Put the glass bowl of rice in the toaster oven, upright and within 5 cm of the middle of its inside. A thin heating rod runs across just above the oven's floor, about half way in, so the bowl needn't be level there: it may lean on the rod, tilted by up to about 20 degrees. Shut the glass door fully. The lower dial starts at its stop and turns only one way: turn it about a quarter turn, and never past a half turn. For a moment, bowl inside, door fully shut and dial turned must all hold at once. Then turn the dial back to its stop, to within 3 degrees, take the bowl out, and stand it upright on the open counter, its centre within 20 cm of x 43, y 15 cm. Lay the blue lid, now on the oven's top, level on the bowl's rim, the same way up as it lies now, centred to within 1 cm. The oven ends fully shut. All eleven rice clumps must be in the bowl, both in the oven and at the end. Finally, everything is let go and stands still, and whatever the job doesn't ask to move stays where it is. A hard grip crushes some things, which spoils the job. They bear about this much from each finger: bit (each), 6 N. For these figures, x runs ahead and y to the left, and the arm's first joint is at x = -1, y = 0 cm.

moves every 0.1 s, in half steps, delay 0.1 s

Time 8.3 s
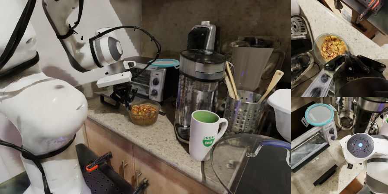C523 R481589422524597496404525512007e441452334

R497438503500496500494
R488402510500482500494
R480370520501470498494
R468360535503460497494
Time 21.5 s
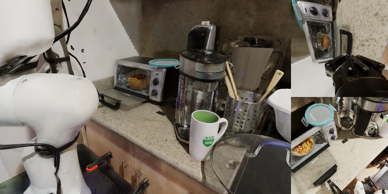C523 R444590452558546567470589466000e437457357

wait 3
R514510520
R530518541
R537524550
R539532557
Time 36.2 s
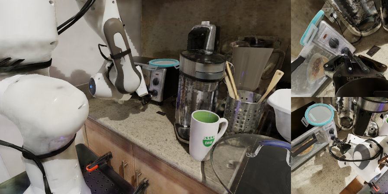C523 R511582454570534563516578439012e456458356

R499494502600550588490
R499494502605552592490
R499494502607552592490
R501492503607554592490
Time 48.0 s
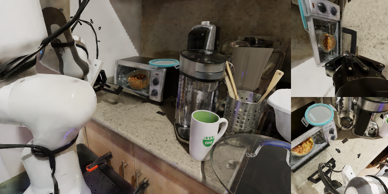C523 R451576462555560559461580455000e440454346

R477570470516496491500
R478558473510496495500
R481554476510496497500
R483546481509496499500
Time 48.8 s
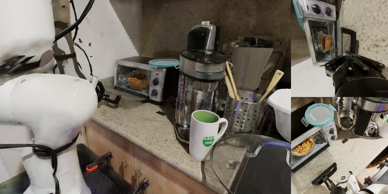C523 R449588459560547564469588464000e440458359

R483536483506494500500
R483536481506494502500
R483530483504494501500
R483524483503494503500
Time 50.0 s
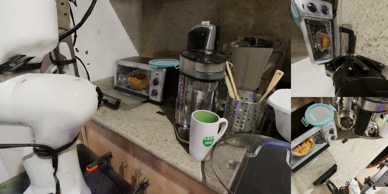C523 R447593457559545567471590466000e439460363

R505498498
R504498499
hold
hold
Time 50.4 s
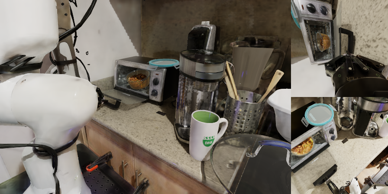C523 R447593457559545567470589467000e439460363

hold
hold
hold
hold
hold
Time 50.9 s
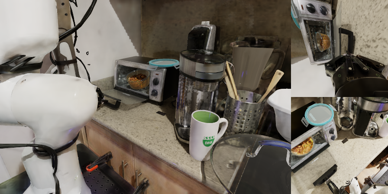C523 R447593457559545567470589466000e440460363

hold
hold
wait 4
R483486481
R467474462
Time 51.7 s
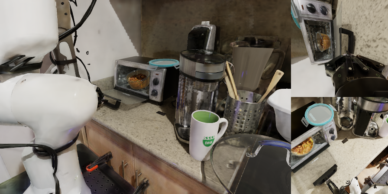C523 R447593457559545567470589466000e439459362

R468436460493500506500
R474404465486500510500
R507384498479500516514
R536378524473500520505
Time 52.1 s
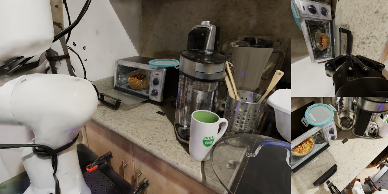C523 R442585453555553564465585460003e438456351

R563404542472502524510
R573434557472502524500
R567462563472500524506
R562480569470500523508
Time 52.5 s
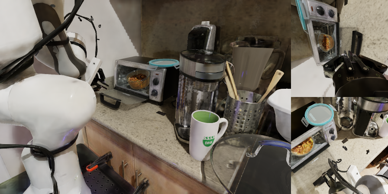C523 R450572457550565557457576451013e439453337

R558486574470500525508
R555490577470498523506
R556500585473498522505
R558508585476498519505
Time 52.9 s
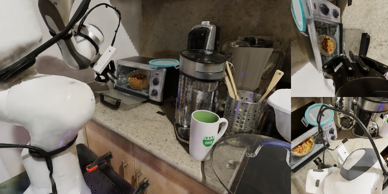C523 R460566465542578547448563442021e442453339

R555514584477498517505
R537522567483498513500
R531528560486498508500
R526534552490500505500
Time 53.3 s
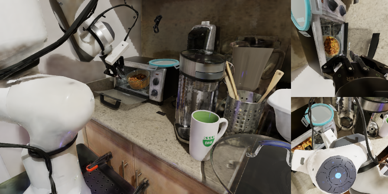C523 R468564475535584541444554437026e446454347

R525534548490500503500
R526532546492500504500
R524530541492500504500
R519530537492502504500
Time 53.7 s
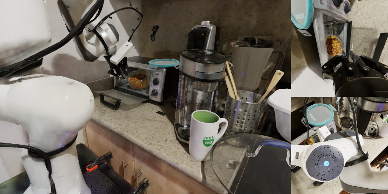C523 R471566479534585540444553436026e448456352

R515528533493502502500
R514528531493500502500
R514528531493500502500
R515526529493500502500
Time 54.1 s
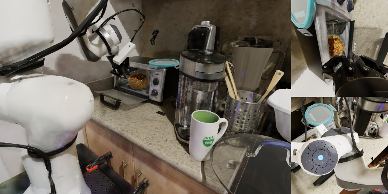C523 R474567482534585540444552436026e449457355

R512526526495502502500
R508524520495502502500
R503524516495502502500
R502522513495502502500
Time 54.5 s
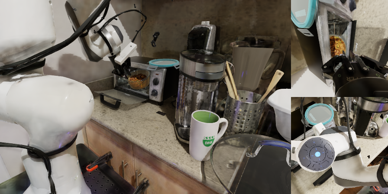C523 R475567483534585540444552436026e450457356

R502522513495500502500
R502522513495500502500
R502520513495500502500
R500516511
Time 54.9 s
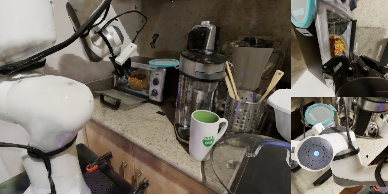C523 R475569484533586539443551435026e450458358

R500508506
hold
R497498497
R498496495
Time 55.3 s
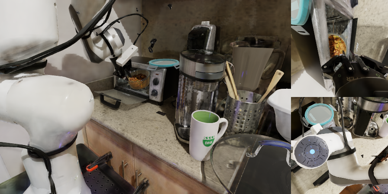C523 R475570486533587538443550435026e451459360

R498496493
R500496494
R502496494
R502494494
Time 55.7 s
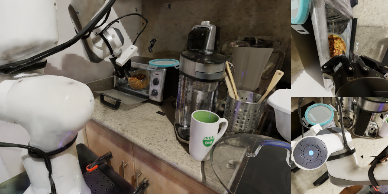C523 R475570486533587538443550434026e451459360

R502494494
R499496496
R499498496
R498500495
R498502495
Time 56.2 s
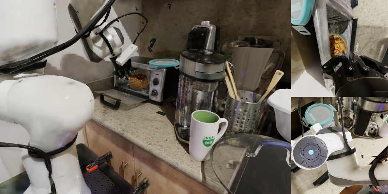C523 R476570486533586538443550435026e451459360

R498502495
R498502495
R503516499
R505526504
R509532510
R509530512
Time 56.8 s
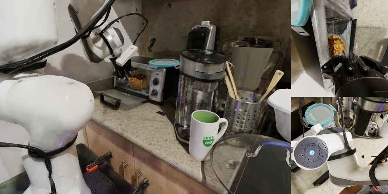C523 R476571485533587537443549434026e451459360

R508530518
R507528522
R507526526
R506526530
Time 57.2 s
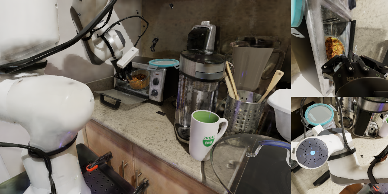C523 R477574484533587535443549433026e452459361

R507526532
R508526535
R507526532
R505526532
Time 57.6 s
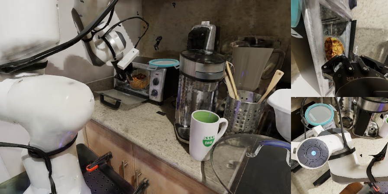C523 R477575484534587536444549434026e452460362

R506526530
R502522529
R501518526
R501514526
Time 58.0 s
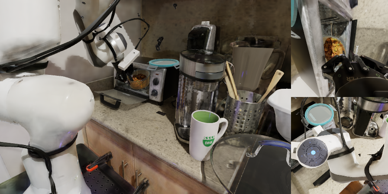C523 R478577485533587536444549434026e453461364

R502512524
R502506518
R502500511
R501496504
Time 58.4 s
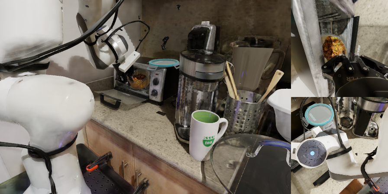C523 R478579488533587537443550434026e453462366

R500494500
R499496497
R499498496
R499498496
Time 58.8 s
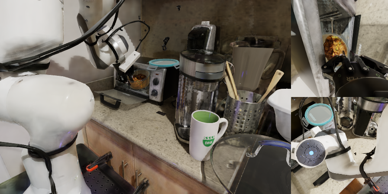C523 R478579489533586538443550435026e454462367

R499498496
R499498496
R499498496
R500498494
R500498494
R500498494498502499474
R499498496498500499474
R499498496498500499478
R500498494498500499487
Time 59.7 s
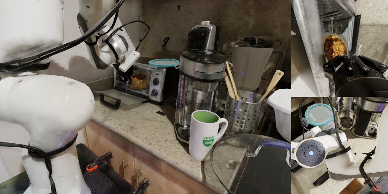C523 R478578489533586538443550435007e454462367

R499500496498500499494
R499498496498500499495
R499498496498500499495
R499498496
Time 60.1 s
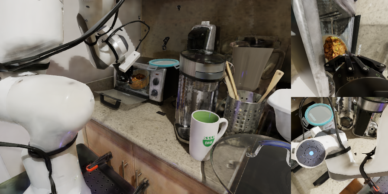C523 R478579489533587538443550435006e453462367

R501498498
R501498498
hold
R493490491499500504495
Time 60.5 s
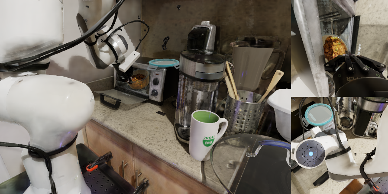C523 R478579488533587537443550434006e453462366

R483480483496500505495
R474474473491500507495
R466468466490498509495
R462464463490498511495
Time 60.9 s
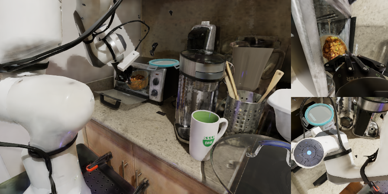C523 R475578485531590532440544433006e452461364

R464460459489498513495
R462450452492500510495
R458444446495500507495
R466446458
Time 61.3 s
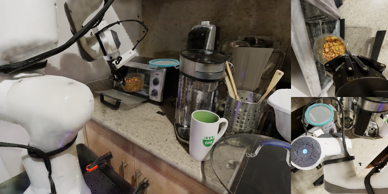C523 R467576476525594524437534430006e449458359

R462446452503502503495
R460446447503504503495
R462446448503506503495
R464444440504508501495
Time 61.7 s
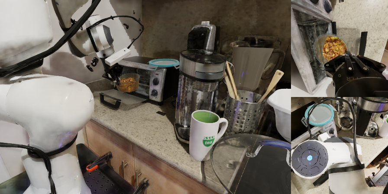C523 R461573467523595520434530431006e446455350

R469444433504512501495
R479448448506512500495
R498452442506520500495
R517456436506528500495
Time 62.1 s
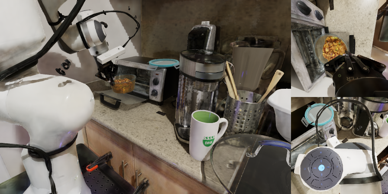C523 R456570456522596517430528434006e442453340

R522462446508526501495
R538464448508530501495
R553466447509534499495
R564468447509536499495
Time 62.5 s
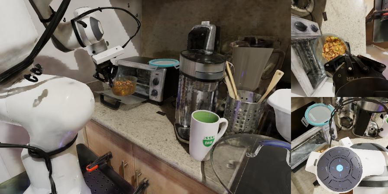C523 R458569446523597512422526442006e439452332

R572468443509538499495
R573470441509540499495
R570468443509540499495
R570470443509540499495
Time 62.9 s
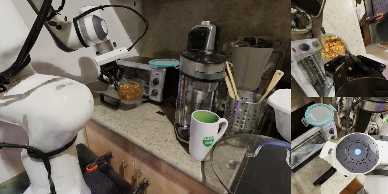C523 R468569433524597506412524459006e437453324

R570470443509540499495
R569470444510538497495
R567486450510538497495
R561500461510534497495
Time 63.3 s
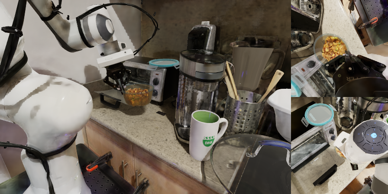C523 R477570422523597502406523476006e435453319

R553506472508530496495
R543514492508522495495
R537514509511516493495
R533514521511512493495
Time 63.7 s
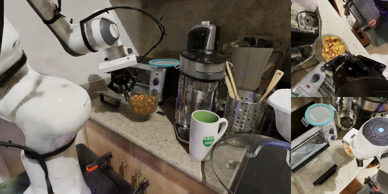C523 R481575415522598498403522488006e434453317

R531512526509508493495
R532508529509506493495
R531504531510506491495
R531502531510506491495
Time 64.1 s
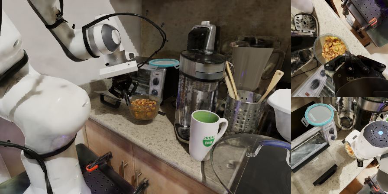C523 R482579414522598498403521491006e435453319

R530500530510506491495
R530500530507504492495
R527496531507504492495
R526492533507502492495
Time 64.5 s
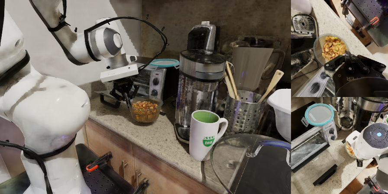C523 R483582413522598497403521494006e436453321

R526488535509502493495
R524484534510500491495
R524482534510500491495
R524482532508500490495
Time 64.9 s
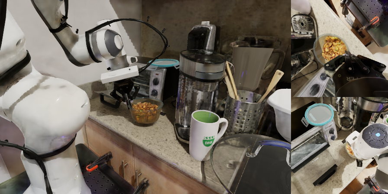C523 R483582414522597498403522494006e436453322

R519484528507500494495
R513488522
R509492516
R505496510
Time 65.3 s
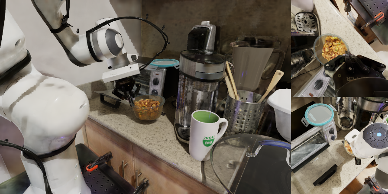C523 R486580417525597501403525495006e436453323

R501500504
hold
hold
hold
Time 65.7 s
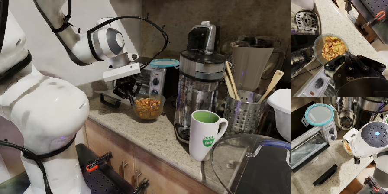C523 R486580418525597501403525495006e437453324

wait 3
R499512496
R498524493501500503495
R498534493
R497538490
R498534489501502504495
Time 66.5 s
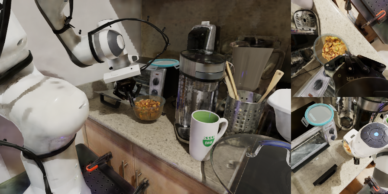C523 R486583418524597501403524495006e438452326

R498530489
R499528491
R499526491
R499526491
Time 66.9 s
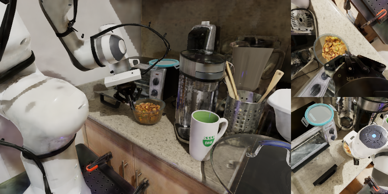C523 R486586418523597501403523495006e439452329

R497522490
R497516490
R497512490
R497508490
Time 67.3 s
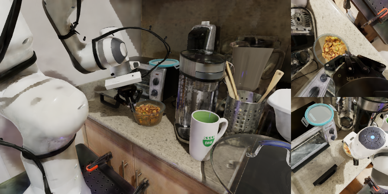C523 R486588418523597500403523495006e441452330

R497506490
R497504490
R497504490
R497504490
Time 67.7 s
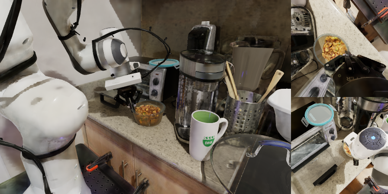C523 R486589418523597501403523496006e441452330

R497504490
R497502490
R496502492
R498502495
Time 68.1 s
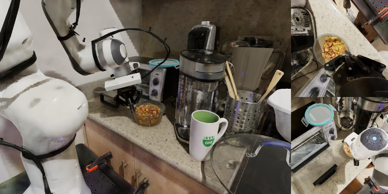C523 R486589417523597502403523495006e440452330

R499502497
hold
hold
R499502497498500499525
R499502497498500499525
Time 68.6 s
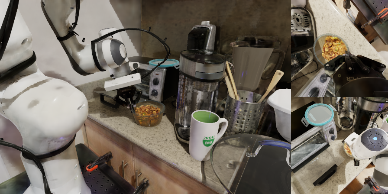C523 R486589417523597502403523495006e440452330

R499502497498500499525
R499502497497500501521
R493472495497500501512
R486444497
